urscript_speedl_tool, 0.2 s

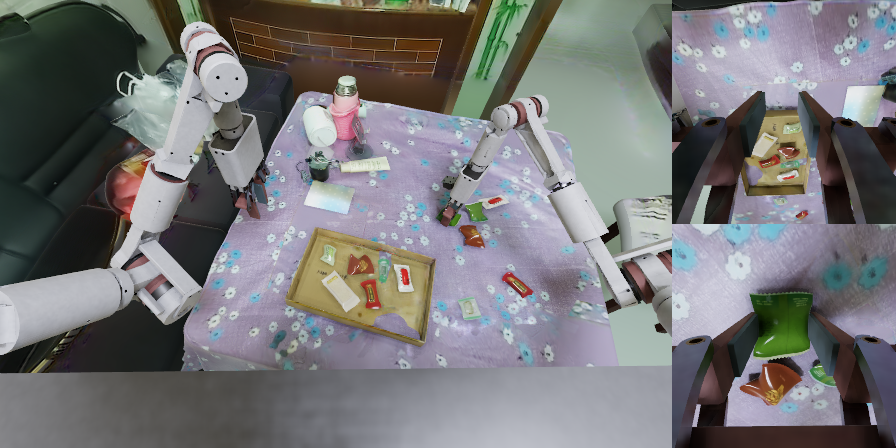R 314 700 483, 0 100 0, 64 0 77, 44. L -149 518 379, 1 100 1, 29 -1 96, 30. Base. Head 0 57. Camera 716, 1 84 54, 100 -1 0

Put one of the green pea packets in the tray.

speedl(in_tool([0.000, 0.000, 0.000, 0.00, 0.00, 0.00]), a=5) # right
rq_move(127) # right
speedl(in_tool([0.000, 0.000, 0.000, 0.00, 0.00, 0.00]), a=5) # left
rq_move(156) # left
set_base([0.000, 0.000, 0.00])
set_head([0.00, 0.00])
